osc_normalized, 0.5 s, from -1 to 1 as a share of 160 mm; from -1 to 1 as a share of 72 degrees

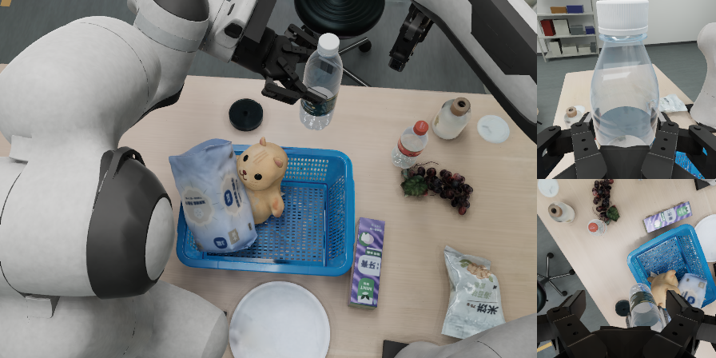R 426 -69 481, -2 5 -100, -93 37 4, 85. L 422 46 360, -14 -93 -34, -99 15 0, 55. Camera -51 58 1055, 38 6 -92, 17 -99 0

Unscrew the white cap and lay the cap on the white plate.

[-0.024, 0.610, 0.333, -0.032, -0.016, -0.134, -1.00, 0.000, 0.000, 0.000, 0.000, 0.000, 0.000, 0.63]
